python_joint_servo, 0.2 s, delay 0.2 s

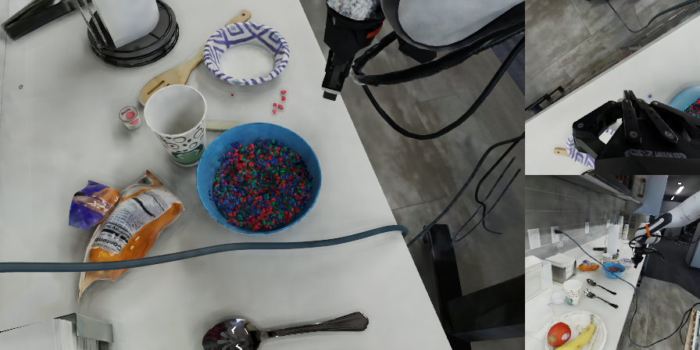R joints -14 18 -9 -114 6 132 -13, 566 -230 66, 2 1 -100, 25 97 2, 5. Camera 655 169 539, 2 -46 -89, -100 -6 1
arm.servo_j([-0.240, 0.309, -0.163, -1.981, 0.106, 2.308, -0.221])
arm.gripper.move(0.005)

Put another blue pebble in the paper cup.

arm.servo_j([-0.165, 0.390, -0.126, -1.678, 0.083, 2.218, -0.124])
arm.gripper.move(0.000)
